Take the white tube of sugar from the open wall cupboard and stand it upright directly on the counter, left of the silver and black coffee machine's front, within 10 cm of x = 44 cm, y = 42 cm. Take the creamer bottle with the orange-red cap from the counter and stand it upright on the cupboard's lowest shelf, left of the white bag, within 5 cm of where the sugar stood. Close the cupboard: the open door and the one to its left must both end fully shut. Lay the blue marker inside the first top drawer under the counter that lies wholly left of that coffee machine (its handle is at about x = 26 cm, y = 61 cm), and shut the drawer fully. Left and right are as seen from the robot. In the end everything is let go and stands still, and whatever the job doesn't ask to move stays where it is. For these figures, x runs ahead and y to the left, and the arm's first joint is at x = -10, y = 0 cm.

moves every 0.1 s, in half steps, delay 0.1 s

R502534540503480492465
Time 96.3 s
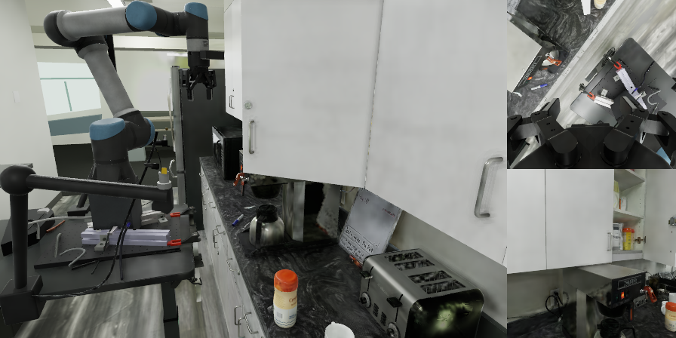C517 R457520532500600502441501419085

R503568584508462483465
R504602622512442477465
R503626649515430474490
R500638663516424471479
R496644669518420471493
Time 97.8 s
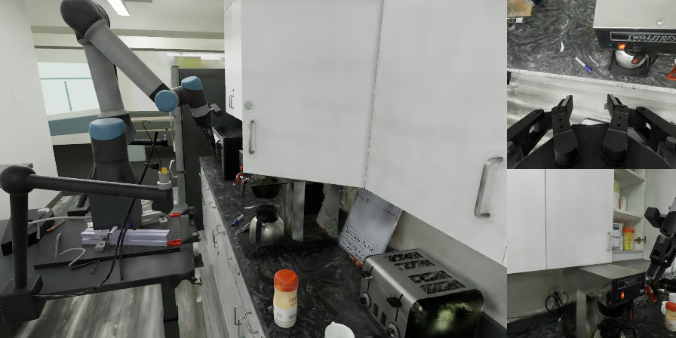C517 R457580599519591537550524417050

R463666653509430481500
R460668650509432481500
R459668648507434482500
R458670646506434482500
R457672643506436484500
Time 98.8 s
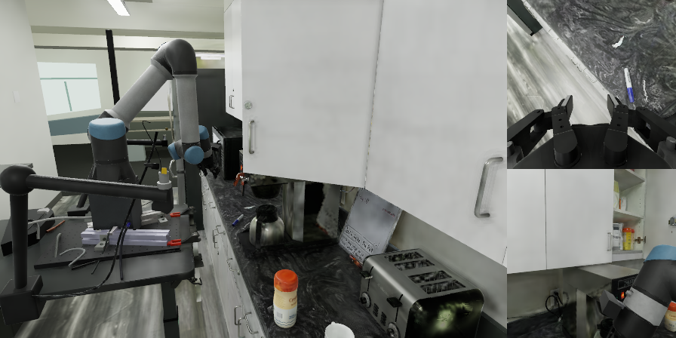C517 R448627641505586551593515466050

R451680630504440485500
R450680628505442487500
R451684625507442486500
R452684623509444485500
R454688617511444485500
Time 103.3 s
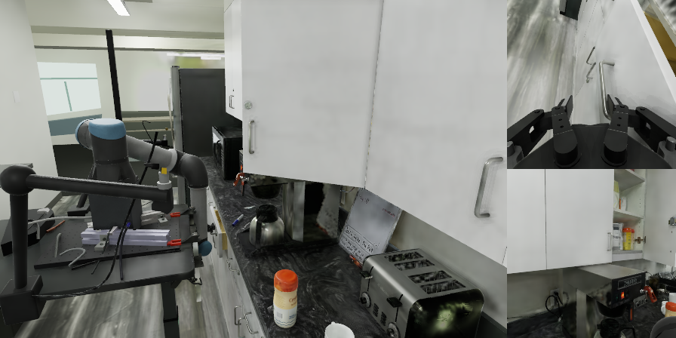C517 R434725675506568573591466524050

R487382530513462484500
R513372531523470462500
R539370529533482445500
R564406518531506441500
R584440508526524443500
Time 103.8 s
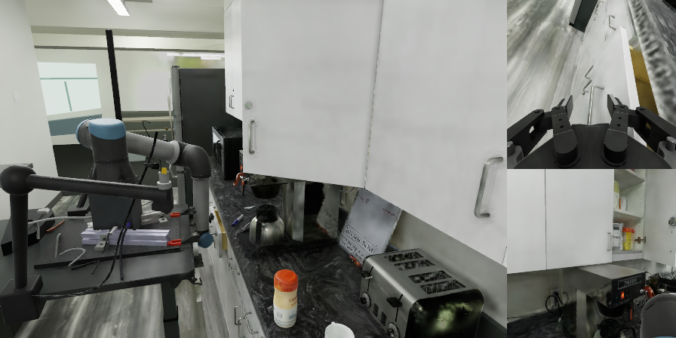C517 R434708678506560580581450531050

R569468503519526459500
R548484501512520473500
R526492500507512486500
R512496502504506494500
R503498503
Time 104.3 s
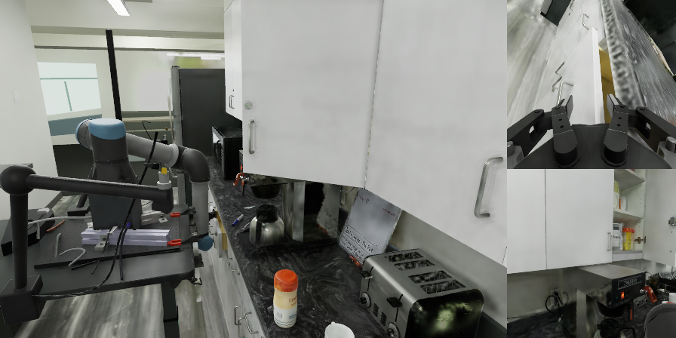C517 R443705678524551583574435519050

hold
hold
hold
hold
hold
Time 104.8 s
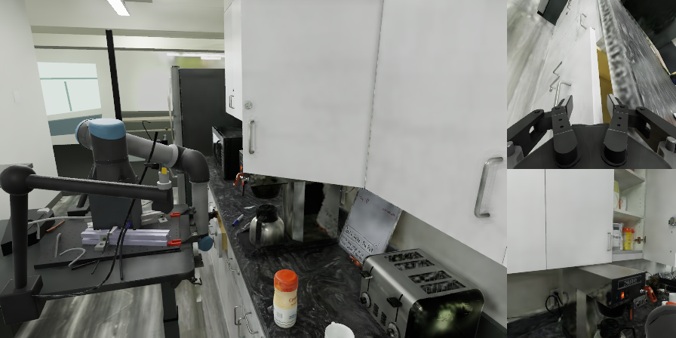C517 R443705679525551583574435518050

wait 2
R510514502496500506500
R521530504491502510500
R519532503491504510500
R513528501493504509500
R488514497494500527500
R464502492497496543500
R440488493493496566500
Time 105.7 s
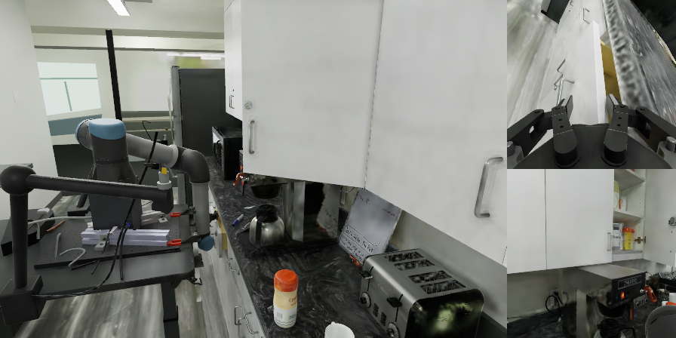C517 R444708679521555581579442520050

R421480493490496583500
R404476493484498594500
R390472493480500600500
R380472495480500596500
R375474497483500592500
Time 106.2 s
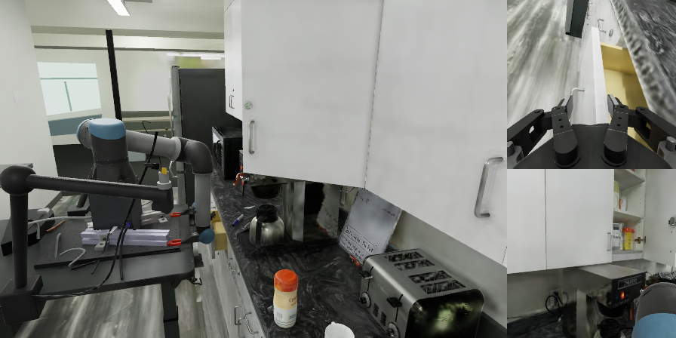C517 R428705678489564576596488524050

R378478500486500580500
R384482504490500569500
R417478505490500554500
R450474504491500541500
R507456512485498526500
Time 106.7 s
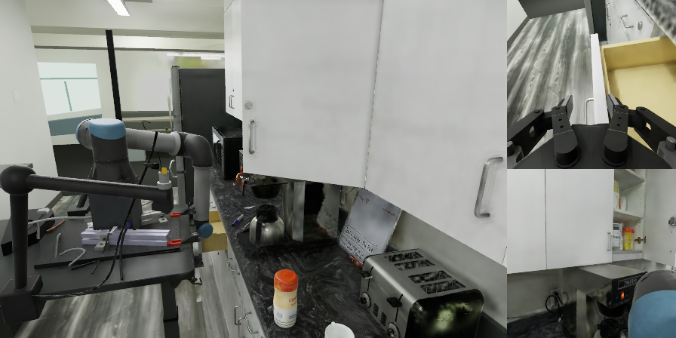C517 R414703678469561573595521524050

R557438521480496513500
R613428515475502493500
R656422503474508474500
R677420466472522475500
R683416430472534479500
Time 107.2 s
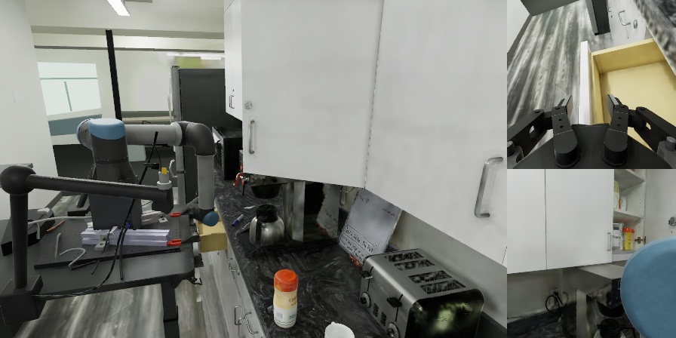C517 R426695680470569566595523520050

R680416397472540481500
R672416372472544481500
R665416356473544477500
R658416345472542475500
R655416338474542474500
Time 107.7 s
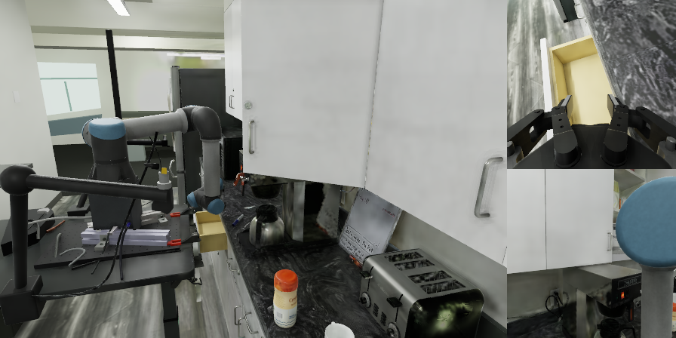C517 R451683663491580559599514497050

R651416335474542474500
R650416332476542475500
R647416330477542477500
R612434370484532483500
R576454409489522489500
